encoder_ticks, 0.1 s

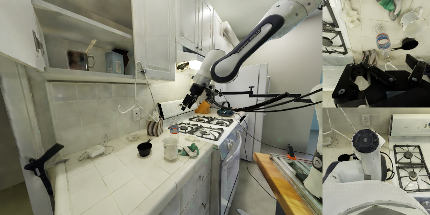R joints -3 -13 -9 -148 -3 166 1, 536 -111 259, 48 -7 -87, 18 98 2, 85. Camera 375 531 376, 45 -88 -15, -89 -45 -3
2011,1902,1944,362,2015,3933,2063,85

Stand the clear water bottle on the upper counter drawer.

1989,1965,1963,404,1976,3977,2113,85
